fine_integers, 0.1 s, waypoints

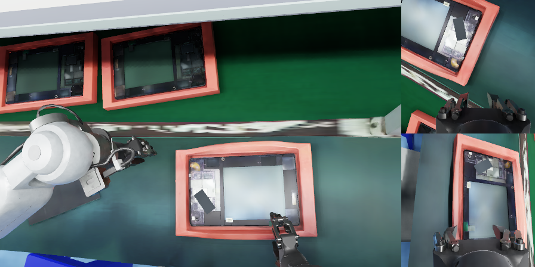R 256 -173 84, 39 28 -88, 90 8 43, 70. L 405 113 113, 9 -15 -99, -45 87 -17, 38. Camera 315 -184 853, 19 22 -96, 4 -97 -22
25604,-17251,8367,19272,22147,7290,7003,40530,11276,11313,-7319,29922,-2529,3774

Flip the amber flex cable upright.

32371,-24061,10847,19077,21735,7351,8928,39474,3287,8837,-2178,31243,-428,3664
